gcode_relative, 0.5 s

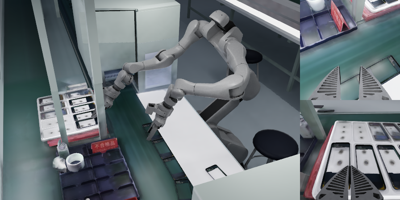R 799 -119 69, 67 1 -74, 1 -100 0, 2. L 528 203 93, 37 -17 -91, -42 -91 0, 59. Camera 990 1484 1273, -28 -78 -56, -94 34 0

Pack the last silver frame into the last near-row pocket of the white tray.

T1 G91 G1 X0.3 Y0.3 Z-3.7 A0.0 B0.0 C0.0 S17.4
T2 G91 G1 X0.0 Y0.0 Z0.0 A0.0 B0.0 C0.0 S60.1
